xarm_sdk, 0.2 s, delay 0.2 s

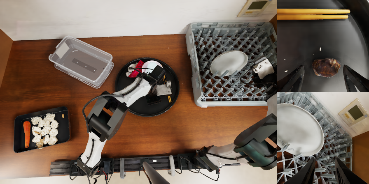R 386 -523 224, 89 -4 -45, 28 -73 63, 32. L 328 -69 33, 4 -25 -97, -99 -13 0, 60. Camera 26 34 897, 36 -2 -93, -5 -100 0
right.set_servo_cartesian([386.2, -523.1, 224.2, 125.4, -39.5, 62.9])
right.set_gripper_position(288)
left.set_servo_cartesian([328.3, -69.5, 33.4, -179.7, -14.8, -82.3])
left.set_gripper_position(544)

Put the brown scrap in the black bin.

right.set_servo_cartesian([386.2, -523.0, 224.2, 125.4, -39.6, 62.9])
right.set_gripper_position(287)
left.set_servo_cartesian([325.1, -69.9, 24.8, -180.5, -14.0, -82.5])
left.set_gripper_position(554)
